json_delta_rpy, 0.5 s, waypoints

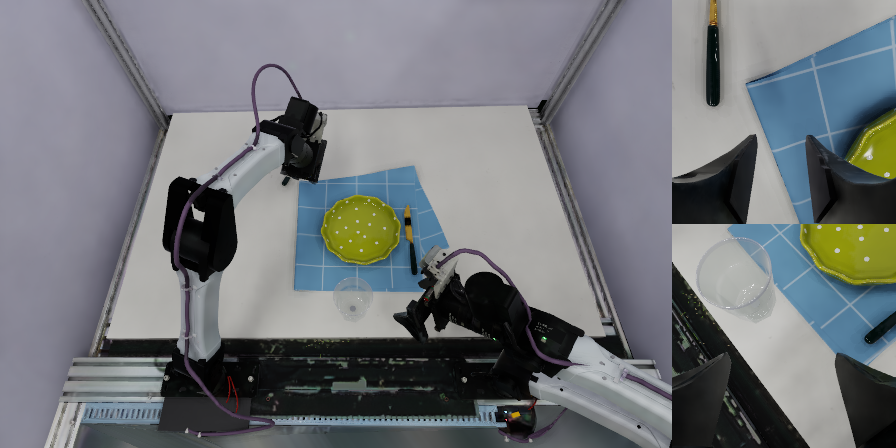R 136 -109 121, 51 73 -46, 78 -62 -11, 89. L 472 120 85, 48 -13 -87, -29 -96 -2, 39. Camera -113 14 860, 50 3 -87, 1 -100 -3

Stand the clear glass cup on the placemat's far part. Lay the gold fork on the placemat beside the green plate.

{"right": {"position": {"x": -18.0, "y": 54.9, "z": -1.4}, "rotation": {"roll": 5.8, "pitch": -8.2, "yaw": 7.0}, "grip": 1.00}, "left": {"position": {"x": 56.2, "y": 58.4, "z": -7.9}, "rotation": {"roll": -0.1, "pitch": -0.3, "yaw": -7.6}, "grip": 0.45}}
